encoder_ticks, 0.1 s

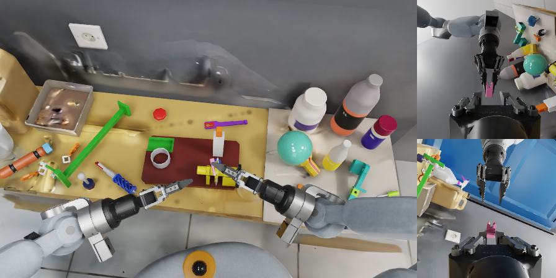R joints -1 17 -93 114 -49 -24 58, 372 -87 284, 56 79 26, -46 3 89, 17. L joints 3 -23 72 -113 60 -9 -40, 349 -15 274, 16 -99 5, 39 2 -92, 36. Camera 84 -4 991, 45 -10 -89, -23 -97 0
2040,2247,987,3347,1488,1770,2708,17,2083,1786,2871,766,2735,1942,1588,36

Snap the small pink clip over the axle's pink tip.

1985,2262,1030,3341,1527,1780,2732,0,2083,1786,2871,766,2735,1942,1588,36
